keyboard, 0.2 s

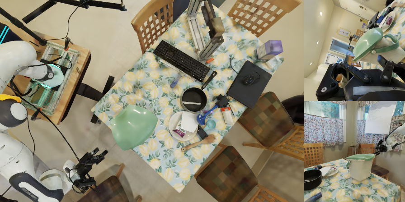R -277 831 -158, 74 0 68, 26 92 -29, 84. Camera 1086, 0 99 15, 100 0 0

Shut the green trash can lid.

esc
